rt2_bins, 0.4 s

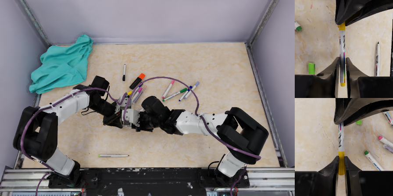R 213 45 75, 16 76 -63, 97 -2 23, 10. L 219 114 76, -18 -70 -69, -97 0 25, 9. Camera -156 -26 969, 49 2 -87, 0 -100 -3

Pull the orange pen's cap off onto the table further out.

0 126 106 128 128 128 128 255 128 150 127 128 128 128 255
